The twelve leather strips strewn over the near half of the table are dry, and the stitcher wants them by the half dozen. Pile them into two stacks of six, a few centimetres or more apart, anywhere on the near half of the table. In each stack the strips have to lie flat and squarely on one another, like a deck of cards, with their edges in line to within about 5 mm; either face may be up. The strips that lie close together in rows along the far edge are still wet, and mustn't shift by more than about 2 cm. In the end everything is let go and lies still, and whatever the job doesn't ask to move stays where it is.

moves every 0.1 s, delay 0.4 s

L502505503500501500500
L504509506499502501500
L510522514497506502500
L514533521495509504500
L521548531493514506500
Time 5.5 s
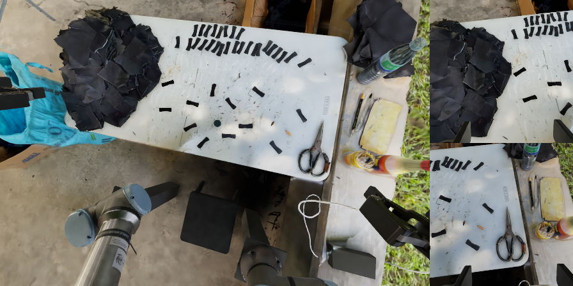C581 R569585232515589543595499468088 L393580286512587547595503469087

L526561539491518507500
L531573546489522509500
L535583551488524510500
L537589553488525510500
L538593554488526510500
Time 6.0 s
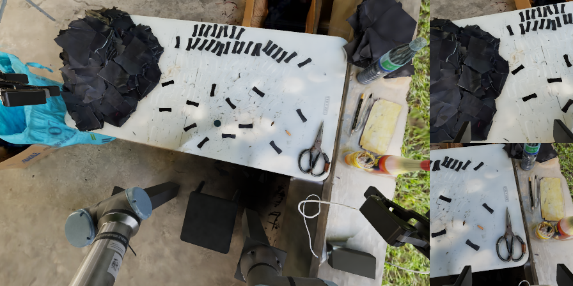C581 R569585232515589543595499468088 L396587291513589543592505462087

L537596553488526510500
L536598552488526510500
L535599550488526510500
L534600549488526511500
L531599545488526511500
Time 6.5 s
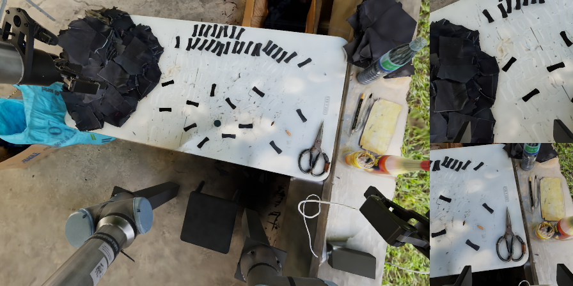C581 R569585232515589543595499468088 L406611306513595529580507440087

L528597541487526511500
L523588534488524510500
L519579528489522509500
L514563520491518507500
L510549515493514505500
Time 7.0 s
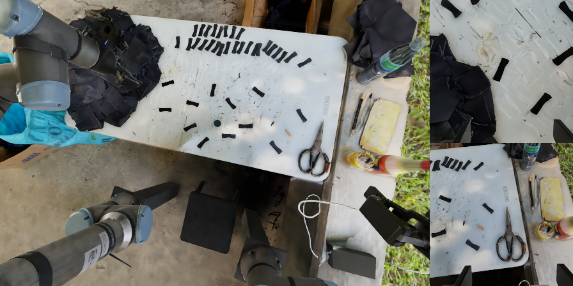C581 R569585232515589543595499468088 L416641321508599513560506420087

L507532509496510503500
L504519506498506502500
L502510503499503501500
L501504502
L501502501
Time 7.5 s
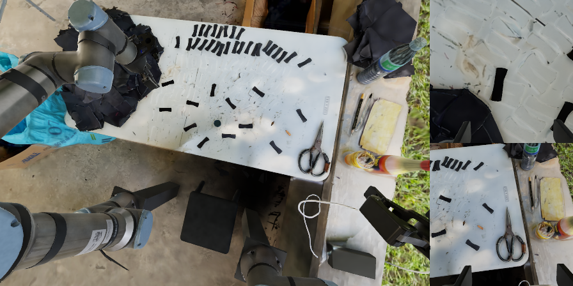C581 R569585232515589543595499468088 L421663329501600501541501409087

hold
hold
hold
hold
hold
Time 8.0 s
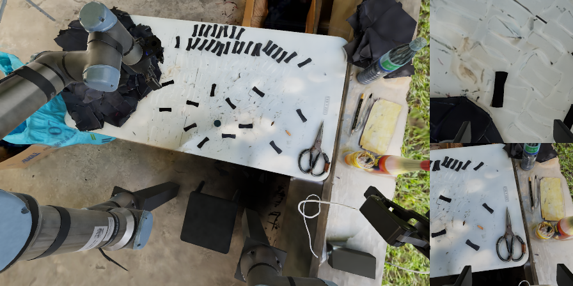C581 R569585232515589543595499468088 L422667330500600500538500407087

L501503502500501500460
L502507504500501500460
L504517508500503500460
L506526512500504500490
L507536513500507500460
L507543513500509500465
L506542510500510500479
L504538507500510500481
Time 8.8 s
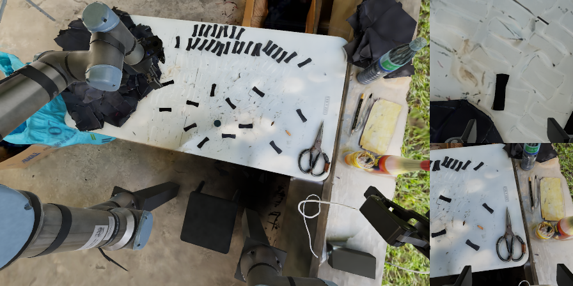C581 R569585232515589543595499468088 L423669332500600500536500407063

L502530504500509500487
L501523501500507500500
L501516500500505500500
L500510499500503500500
L500506499
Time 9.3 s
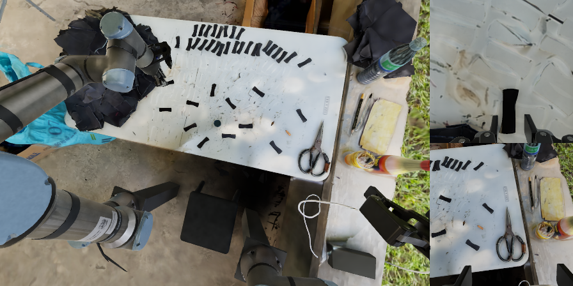C581 R569585232515589543595499468088 L425680335500600500528500404029

L500504499
L500503499
L500502499
hold
hold
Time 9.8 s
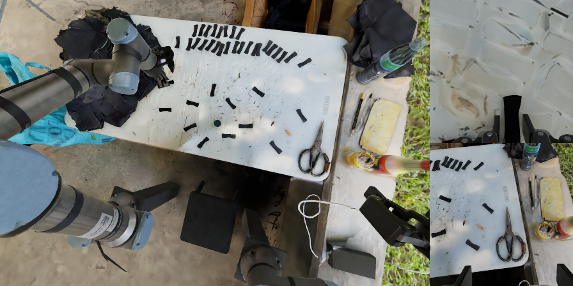C581 R569585232515589543595499468088 L425684335500600500524500403027

hold
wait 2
L500500500500500500482
L500500500500500500482
L500499500500500500482
L500498500
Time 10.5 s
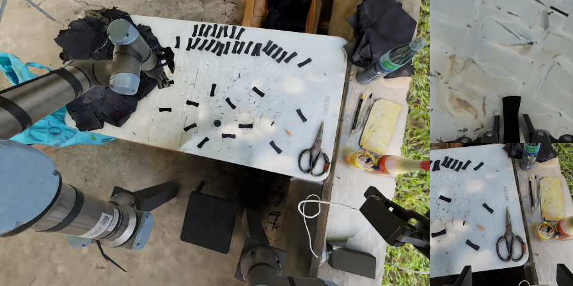C581 R569585232515589543595499468088 L425685335500600500523500403027

L500492500500500500491
L500487500500500500493
L500482500500500500493
L500479501501500500493
L500483501
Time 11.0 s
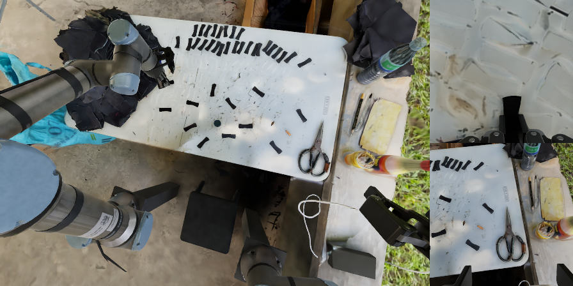C581 R569585232515589543595499468088 L425685335500600500523500403017

L500488501
L500492501
L500495501
L500497501
L500497501
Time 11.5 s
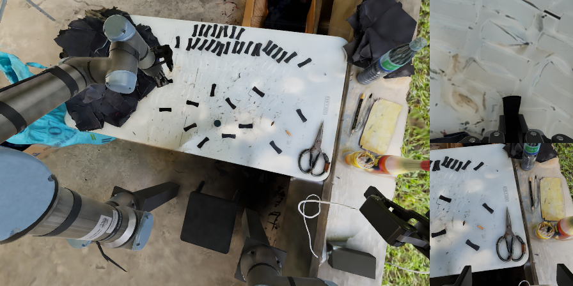C581 R569585232515589543595499468088 L425680335500600500523500403016

L500498501
hold
hold
hold
hold
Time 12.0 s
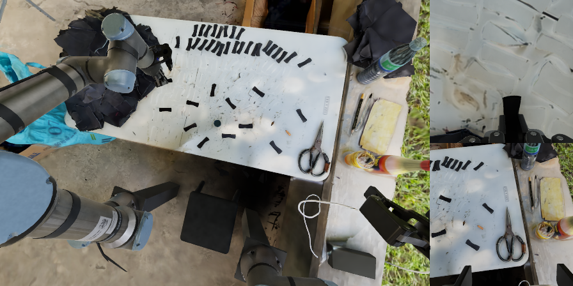C581 R569585232515589543595499468088 L425679335500600500523500403016

hold
L502496497
L503491494
L510486481499499501490
L516484469499498501490
L526485450498496501490
L534486435498495501490
L542491420498494500490
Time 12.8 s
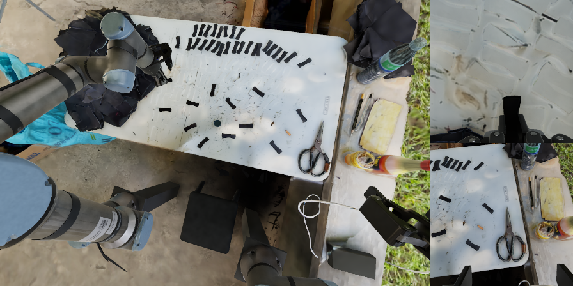C581 R569585232515589543595499468088 L425678334500600501523501403016

L547495410498493500490
L548501406498493500490
L548505406498493500490
L544511414498493501490
L540515422498493501490
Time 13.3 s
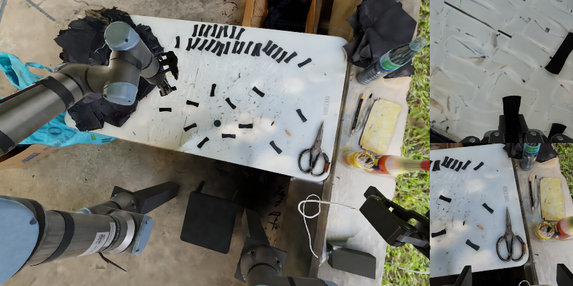C581 R569585232515589543595499468088 L433673320499600499527500404016

L532518437498493501490
L525521450498494501490
L517520465498495500490
L511518477499496500490
L506514486499497500490
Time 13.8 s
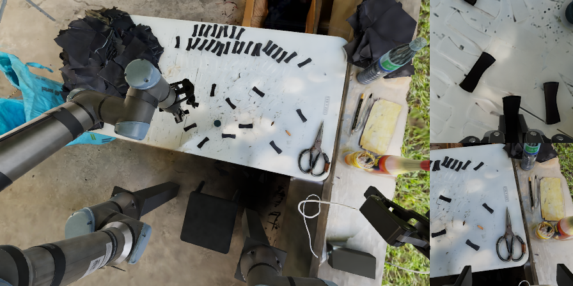C581 R569585232515589543595499468088 L448675293499600497534498406016

L503511492
L501507495
L500505497
L500503498
L500503498
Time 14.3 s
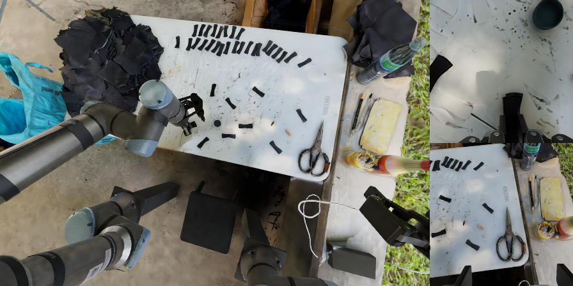C581 R569585232515589543595499468088 L453680283498600496539497408016

L500502499
hold
hold
hold
hold
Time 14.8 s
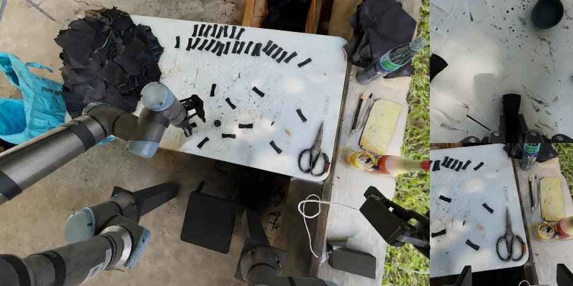C581 R569585232515589543595499468088 L453681282498600496539497408016

hold
L500500500500500500514
L500500500500500500511
L498495501500501500511
L497490502500502500511
L487485509500505500508
L479480516500508500500
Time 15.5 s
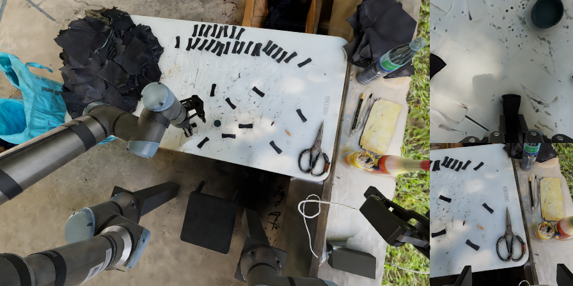C581 R569585232515589543595499468088 L453682282498600495540496408017

L464480527500513499500
L452482535500516499500
L442489542500519499500
L436496546500521499500
L439505544500522499500
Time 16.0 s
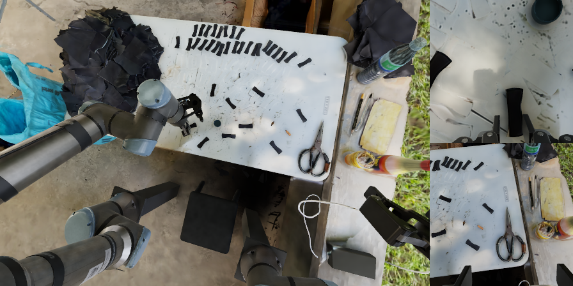C581 R569585232515589543595499468088 L450678284498600495535496406027

L443512540500522499500
L454518532500521499500
L464521525500519499500
L476519517500516499500
L485517511500512500500
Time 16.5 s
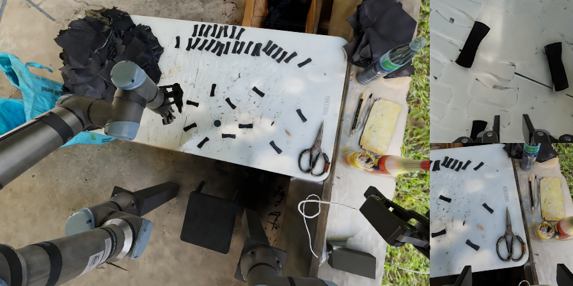C581 R569585232515589543595499468088 L432677297498600495515495401027

L491512506500508500500
L495509503500505500500
L497505501500503500500
L499503500
L499502500
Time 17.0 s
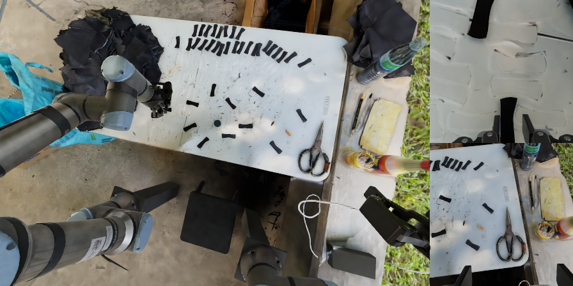C581 R569585232515589543595499468088 L424682303499600495499495400027

hold
hold
hold
hold
hold
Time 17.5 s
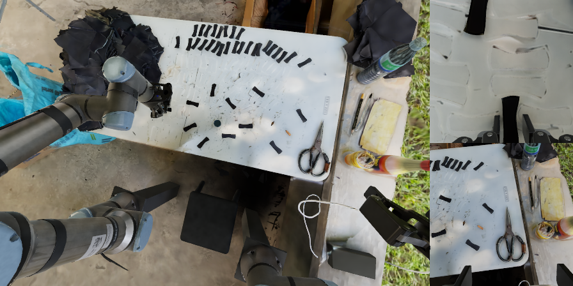C581 R569585232515589543595499468088 L423684303499600495495495400027

hold
L500501500
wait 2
L500501500500500500482
L500500500500500500482
L500499500500500500482
L500498500
L500492500500500500492
L500487500500500500493
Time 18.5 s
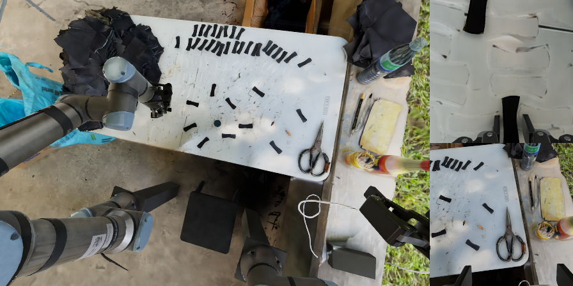C581 R569585232515589543595499468088 L423684303498600495495495400027

L500482501500500500493
L500480501500500500493
L500484501
L500488501
L500493501
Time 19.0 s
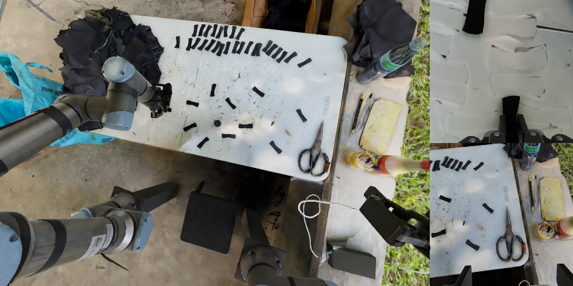C581 R569585232515589543595499468088 L423682303498600495495495400016

L500496501
L500497501
L500498501
L500498501
hold
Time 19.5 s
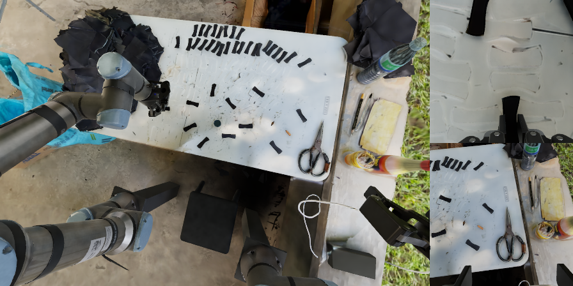C581 R569585232515589543595499468088 L423679303498600495495495400016

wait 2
L504496498500499500490
L507492495
L520489486500494500490
L532487477500490500490
L550491464500484501490
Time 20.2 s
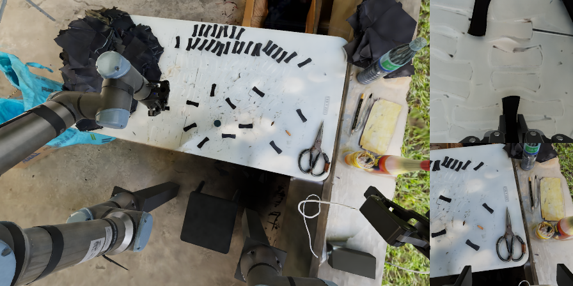C581 R569585232515589543595499468088 L423678303498600495495495400016

L564495453500479501490
L568502449500476501490
L568507449501474501490
L557512457501475501490
L547516464501476501490
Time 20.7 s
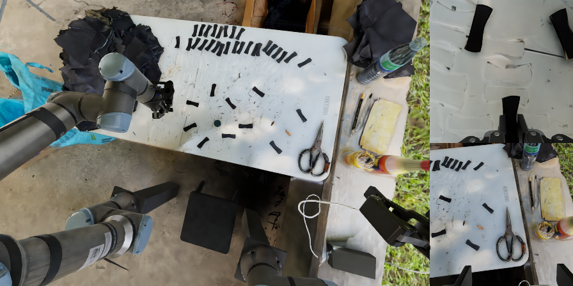C581 R569585232515589543595499468088 L432675297498600495505495400016

L533517474500481501490
L522518482500485501490
L513514489500490501490
L507511493500494501490
L503508496499496501490
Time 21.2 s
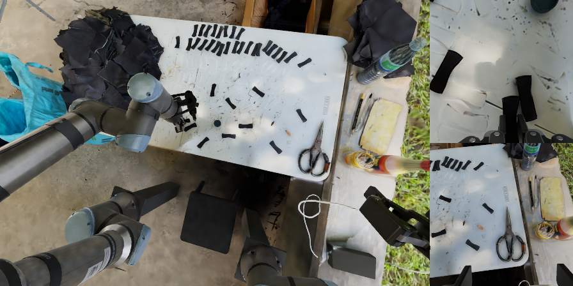C581 R569585232515589543595499468088 L450677285498600496530497405016

L501505497
L500504498
L500503499
hold
hold
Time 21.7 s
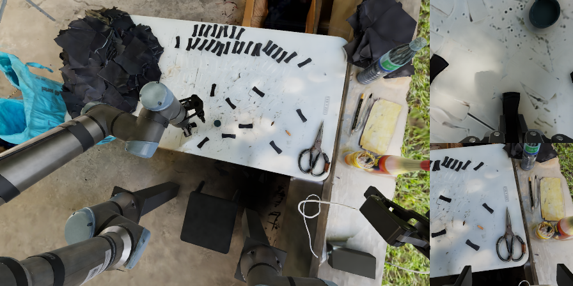C581 R569585232515589543595499468088 L453680282498600496539497408016

hold
hold
hold
hold
L500499500501501499514
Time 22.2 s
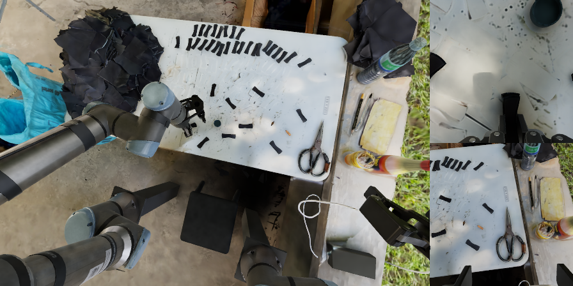C581 R569585232515589543595499468088 L453681282497600495539496408016

L500499500501501499511
L500495502501502499511
L500490504500503499511
L501485516500509499509
L502482528500515499500
L504485548500524499500
L505491563500532499500
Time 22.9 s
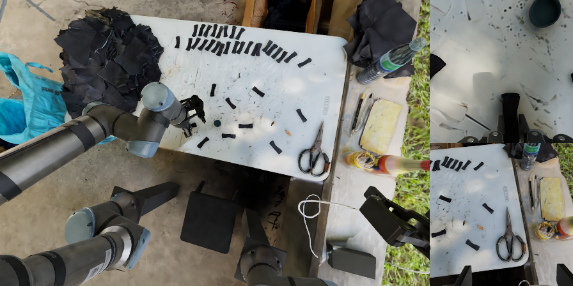C581 R569585232515589543595499468088 L453681282498600496538497408029

L505501567500537499500
L504510567500541498500
L503517554501539498500
L502522543500537498500
L501521528501530499500
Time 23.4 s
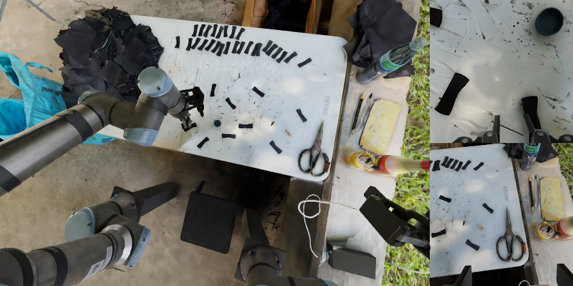C581 R569585232515589543595499468088 L454676294499600496516497401027

L501519518500524499500
L500514510500516499500
L500510506500510500500
L500507503500505500500
L500504502
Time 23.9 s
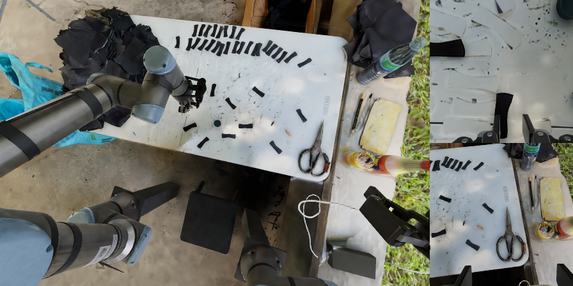C581 R569585232515589543595499468088 L455681307499600497481497402027

L500503501
hold
hold
hold
hold
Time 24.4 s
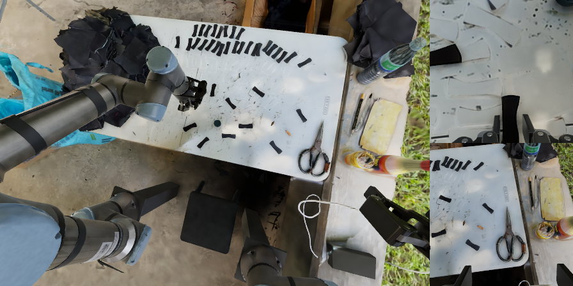C581 R569585232515589543595499468088 L455684309499600497470497405027

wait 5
L500500500
L500501500500500500482
L500501500500500500482
L500500500500500500482
L500498500
L500493500500500500491
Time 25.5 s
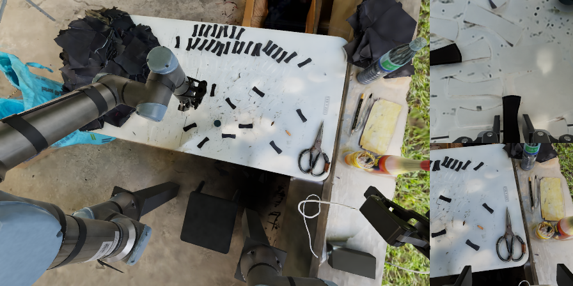C581 R569585232515589543595499468088 L455684309499600497470497405027

L500487500500500500492
L500483500500500500492
L500480500500500500493
L500484500
L500489500
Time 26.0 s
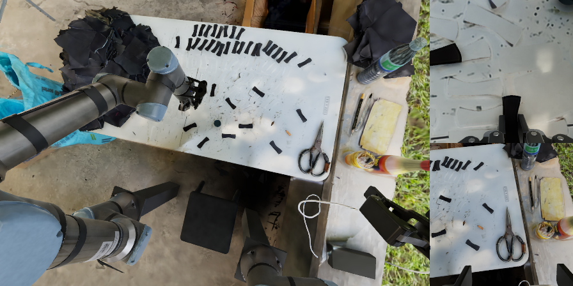C581 R569585232515589543595499468088 L455684309499600497470497405017

L500493500
L500496500
L500497500
L500498500
hold
